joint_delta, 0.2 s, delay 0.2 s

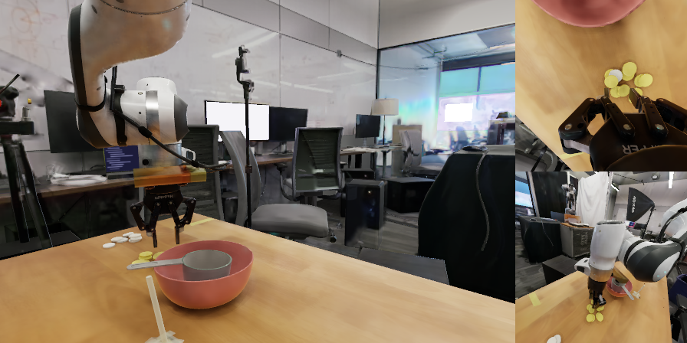R joints -31 62 61 -106 -68 124 -7, 567 253 42, 2 1 -100, -93 37 -1, 40. Camera 260 -366 285, 69 71 -14, 72 -69 -2

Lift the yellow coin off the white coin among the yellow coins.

R487501499503512487466499
